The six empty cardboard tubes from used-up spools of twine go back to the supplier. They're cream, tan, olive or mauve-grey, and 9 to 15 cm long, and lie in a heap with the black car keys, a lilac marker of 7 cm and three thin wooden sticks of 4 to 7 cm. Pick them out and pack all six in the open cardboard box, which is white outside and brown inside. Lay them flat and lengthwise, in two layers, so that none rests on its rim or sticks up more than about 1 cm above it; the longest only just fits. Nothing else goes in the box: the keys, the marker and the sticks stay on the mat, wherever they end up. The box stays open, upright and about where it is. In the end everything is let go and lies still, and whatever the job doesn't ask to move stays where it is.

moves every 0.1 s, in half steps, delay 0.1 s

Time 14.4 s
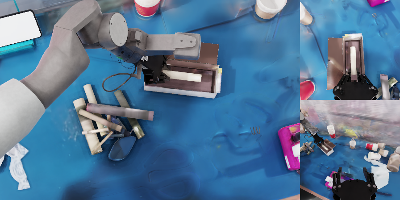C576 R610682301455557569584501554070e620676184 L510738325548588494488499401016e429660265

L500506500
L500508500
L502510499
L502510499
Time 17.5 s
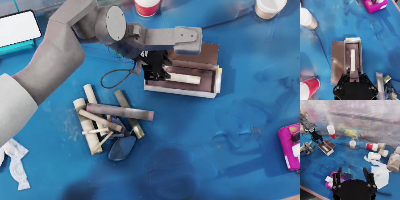C576 R610682301455557569584501554070e620676184 L510730325549587494488500401023e426654265

L474504463502500510500e469482487
L464508446504500514500e457474479
L456512427503502516500e450470473
L455512419500502515500e451470471
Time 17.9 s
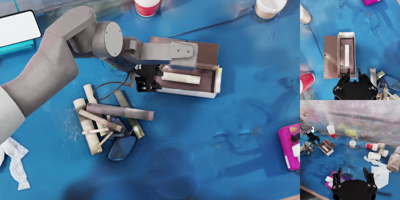C576 R610682301455557569584501554070e620676184 L503732315541591496488501401023e419650262

L458510420499502513500e454472469
L463508433500500511500e463478474
L477504456500500506500e477486482
L491500478e491494493
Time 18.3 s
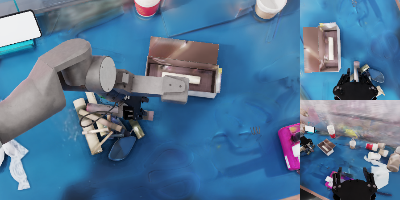C576 R610682301455557569584501554070e620676184 L496733303534594496488500401023e412646257

L498498494
hold
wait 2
L499506498498500501509
L498512496498502501509
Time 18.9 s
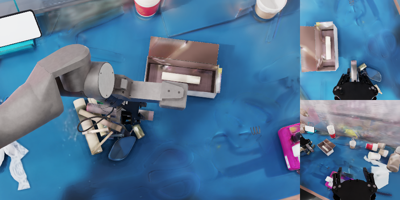C576 R610682301455557569584501554070e620676184 L495733302533594496488500401025e411646257

L501512497500502500507
L503512497
L506510498
L506510498
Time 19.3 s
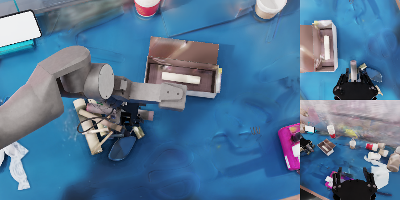C576 R610682301455557569584501554070e620676184 L495735301533594496487500401031e411646257

L506510500
L504510500
L504510500
L504508500
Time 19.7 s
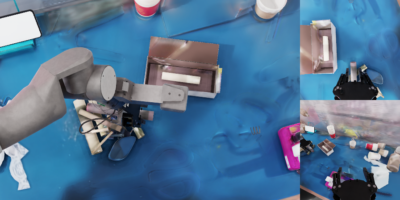C576 R610682301455557569584501554070e620676184 L496737301533594496487500401031e412647257

L504508498
L504508498
L504508498
L506508500
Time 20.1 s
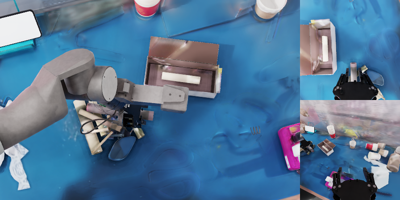C576 R610682301455557569584501554070e620676184 L496738301533594496487500401031e412648257

L504508500
L504508498
L504508498
L506508500
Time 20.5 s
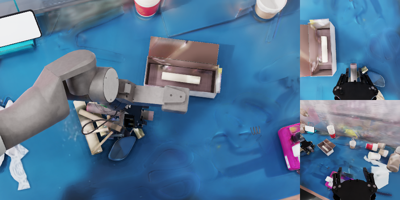C576 R610682301455557569584501554070e620676184 L497740301533594496487500401031e413649258

L504506500
L502504499
hold
hold
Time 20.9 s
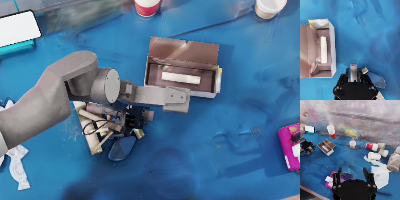C576 R610682301455557569584501554070e620676184 L497740301533594496487500401031e413649258

hold
L502502499500500500482
L502502499500500500482
L502500499500500500488
L500500500500500500495
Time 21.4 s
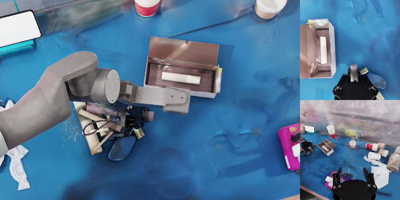C576 R610682301455557569584501554070e620676184 L497740301533594496487500401019e413649258

L500500500500500500495
L500500500500500500495
L500488500500500500505
L500476500
L501468502
L500466504
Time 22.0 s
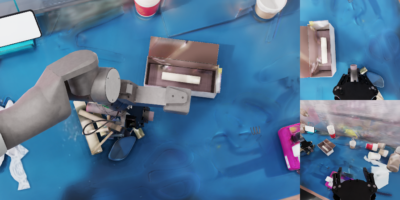C576 R610682301455557569584501554070e620676184 L498738301533594495487500401019e413648258

L499466503
L501466502
L500466500
L500474500
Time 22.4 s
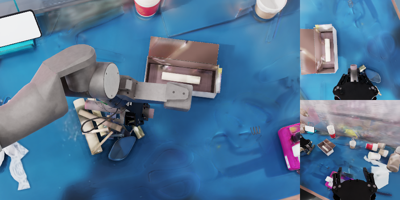C576 R610682301455557569584501554070e620676184 L498732301533594495487500401019e412645257

L499488503
L498496501
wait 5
L508500509e509502507
L528502531501500502500e532508525
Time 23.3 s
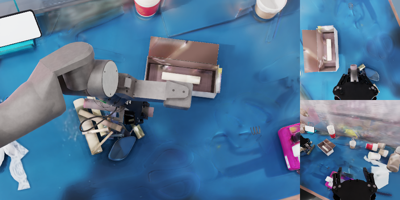C576 R610682301455557569584501554070e620676184 L497730301533594496487500401019e413644258

L558504556e563518545
L586504570503500501500e589526556
L607504572e607532557
L618502559e616532549
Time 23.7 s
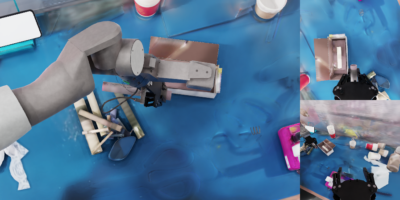C576 R610682301455557569584501554070e620676184 L510730312532595497487501401019e425647266

L617500542498498496500e611530536
L600500525e592524522
L564502512497498497500e561516511
L528502504e528506504
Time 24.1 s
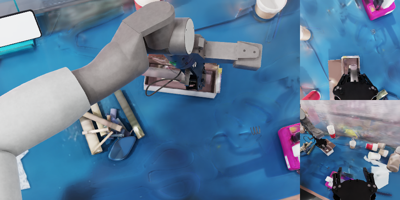C576 R610682301455557569584501554070e620676184 L530730320534594496488501401019e443652272

L505502502
hold
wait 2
L500508500
L500512500
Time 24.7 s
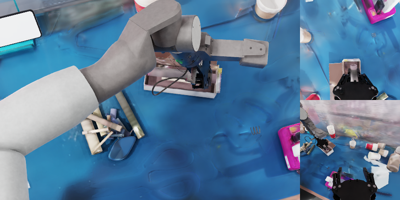C576 R610682301455557569584501554070e620676184 L532730320534594496488500401019e446653273

L500516500
L500514500
L500512500
L500512500
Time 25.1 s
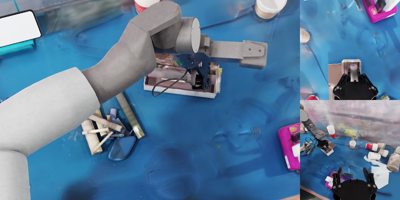C576 R610682301455557569584501554070e620676184 L532732320534594496488500401019e446654273

L500512500
L499512498
L500510500
L500510500
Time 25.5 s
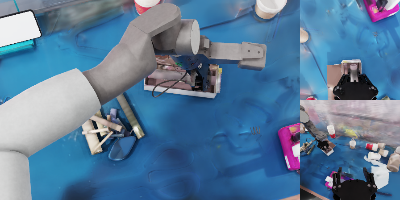C576 R610682301455557569584501554070e620676184 L532734320534594496488500401019e447655273

L500508500
L500508500
L500510500
L498510501
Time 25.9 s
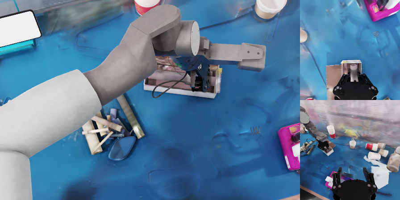C576 R610682301455557569584501554070e620676184 L533735320534594496488500401019e447656272

L498510501
L500508500
L500510500
L500510500
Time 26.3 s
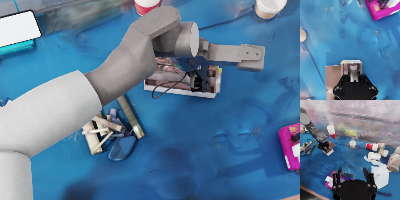C576 R610682301455557569584501554070e620676184 L532737320534594496488500401019e447656272

L500508500
hold
hold
hold
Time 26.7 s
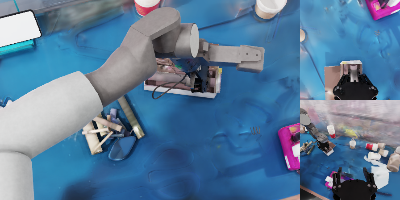C576 R610682301455557569584501554070e620676184 L532738320534594496488500401019e447657272

hold
hold
L500500500500500500514
L500500500500500500507
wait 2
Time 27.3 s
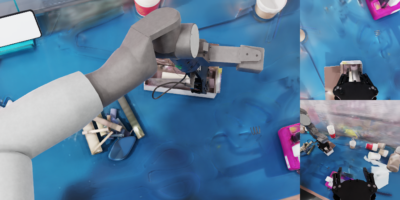C576 R610682301455557569584501554070e620676184 L532738320534594496488500401027e448657272

hold
hold
hold
L500488500
L500476500
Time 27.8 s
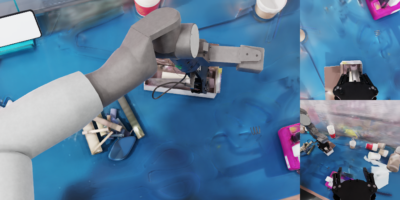C576 R610682301455557569584501554070e620676184 L532738320534594496488500401027e447657272

L500466500
L498466501
L498466501
L498476501
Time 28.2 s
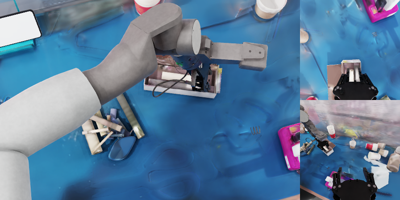C576 R610682301455557569584501554070e620676184 L533732320534594496488500401027e447654273

L499486503
L498496501
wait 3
L488498503500502500500e491496499
L455502506503506503500e468486496
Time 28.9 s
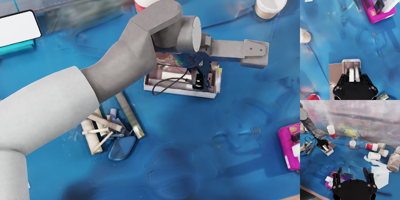C576 R610682301455557569584501554070e620676184 L532730320534594496488500401027e445653273

L409508510507512506500e439472489
L368510506508516508500e413460480
L339510494505520507500e396450466
L327508471502520504500e388446452
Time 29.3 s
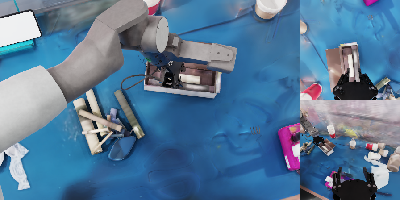C576 R610682301455557569584501554070e620676184 L513731321531595496478503403027e433647269

L325504450499518503500e387446439
L340500431495518498500e396450429
L366494420491514493500e412458426
L395494421491510493500e429466430
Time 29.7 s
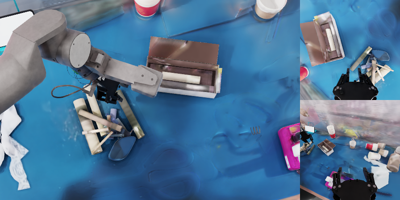C576 R610682301455557569584501554070e620676184 L478731308532594488463501407027e411637257

L428492433494508492500e447476442
L462494455495504493500e469486463
L483498481e487494484
L498500494
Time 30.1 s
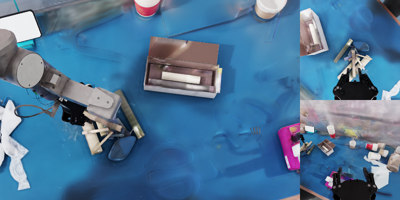C576 R610682301455557569584501554070e620676184 L468730299536592484461500408027e403633248

hold
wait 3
L499506503500500500495
L497514503500500500495
L498518505
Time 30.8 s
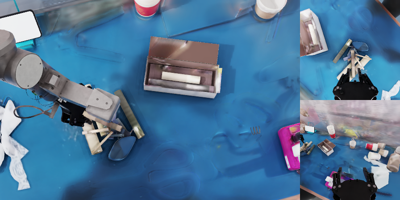C576 R610682301455557569584501554070e620676184 L468731299536592484460500408024e402633248

L499512503
L501510502
L503512501
L504514498
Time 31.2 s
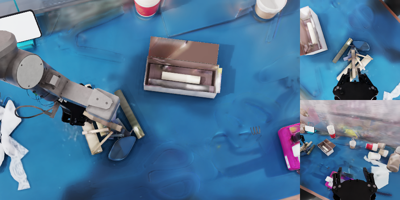C576 R610682301455557569584501554070e620676184 L468733299536592484461500408022e403634248

L504512498
L504510498
L504510498
L502510499
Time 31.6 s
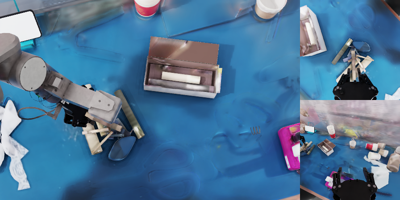C576 R610682301455557569584501554070e620676184 L469735299536592484460500408022e403635249

L502510499e505494507
L503510501e505494507
L501508502
L503506501
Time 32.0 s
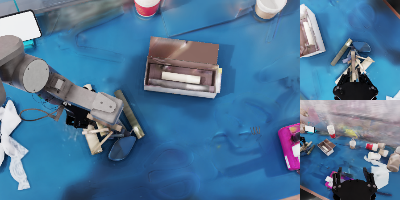C576 R610682301455557569584501554070e620676184 L469736299536592484460499408022e404635250

L502508499
L502508499
L502508499
L502508499
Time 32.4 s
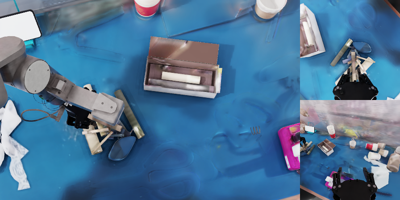C576 R610682301455557569584501554070e620676184 L470737298536592484460499408022e404635250

L502510499
L502508499
L501506502
L501502502
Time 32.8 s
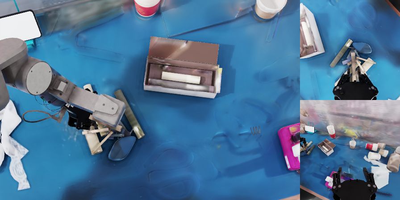C576 R610682301455557569584501554070e620676184 L470738298536592484460499408022e405636251

hold
hold
L500502500500498500485
L500502500502498499485
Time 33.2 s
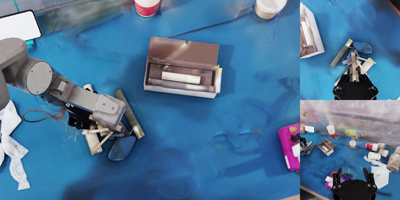C576 R610682301455557569584501554070e620676184 L470739298536592484461499408019e405636251

L500502500500500500491
hold
hold
hold
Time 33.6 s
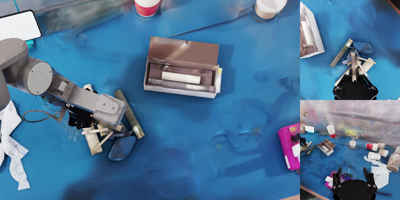C576 R610682301455557569584501554070e620676184 L470739298536592484461499408011e405635251

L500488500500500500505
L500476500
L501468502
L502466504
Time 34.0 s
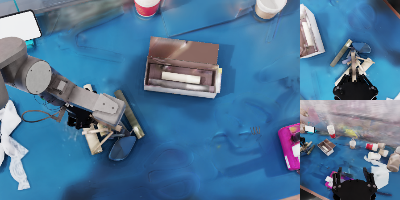C576 R610682301455557569584501554070e620676184 L470736298536592484461499408011e404635250

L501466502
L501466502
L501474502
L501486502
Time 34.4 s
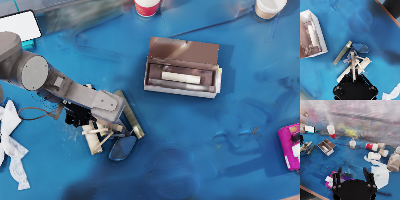C576 R610682301455557569584501554070e620676184 L470731298536592484461499408007e403632249

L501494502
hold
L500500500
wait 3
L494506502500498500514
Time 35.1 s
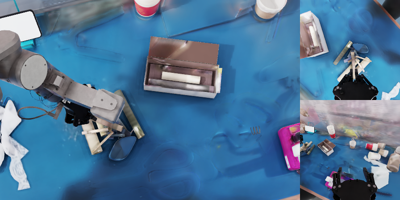C576 R610682301455557569584501554070e620676184 L470730298536592484461499408006e403632248

L489512505500498500514
L486514504500496500510
L489510505
L496510502
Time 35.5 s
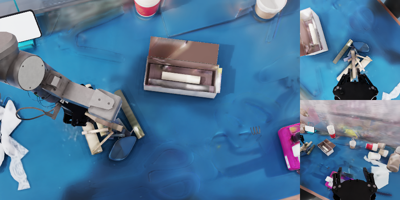C576 R610682301455557569584501554070e620676184 L469732299536592485462500407019e403632248

L502512499
L503514497
L504512498
L504510498
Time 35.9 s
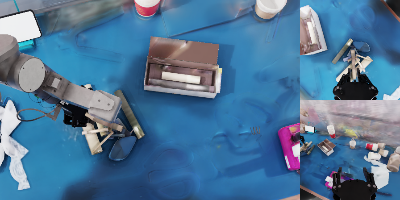C576 R610682301455557569584501554070e620676184 L469734299536592485463500407020e403634248

L504510498
L504510498
L504508498
L502508499
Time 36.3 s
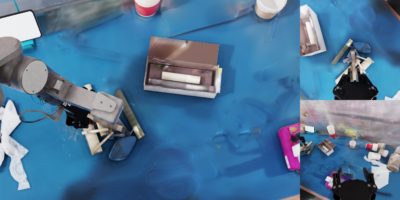C576 R610682301455557569584501554070e620676184 L470735298537592485463500407020e403634249

L502508499
L502508499
L502508499
L500508500
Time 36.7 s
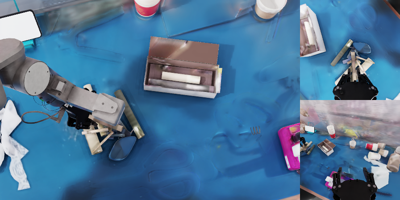C576 R610682301455557569584501554070e620676184 L470737298537592485463500407020e404635249

L502508499
L503506501
L502506499
L502508499
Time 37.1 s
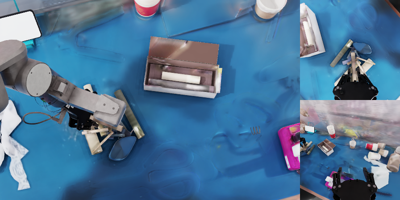C576 R610682301455557569584501554070e620676184 L471738298536592485463500407020e404635250

L502506499
hold
hold
hold
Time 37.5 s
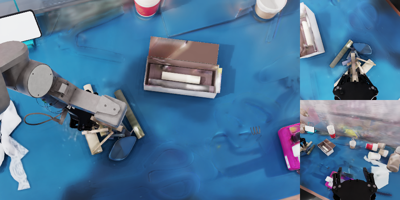C576 R610682301455557569584501554070e620676184 L471739298536592485463500407020e404636250

hold
L498502501500500500488
L500502500500500500488
L500500500500500500492
hold
